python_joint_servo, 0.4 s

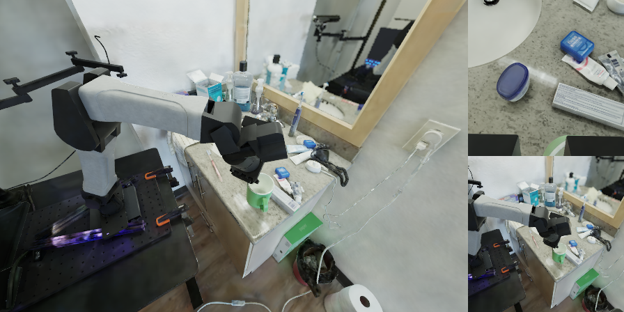R joints -36 116 106 -59 -32 -57, 399 -217 124, 56 26 -79, 45 -89 3, 5. Camera 196 -449 518, 38 61 -70, 85 -52 1
arm.servo_j([-0.628, 2.028, 1.856, -1.034, -0.564, -0.998])
arm.gripper.move(0.005)

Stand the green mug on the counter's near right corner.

arm.servo_j([-0.644, 2.045, 1.761, -0.954, -0.600, -1.072])
arm.gripper.move(0.000)
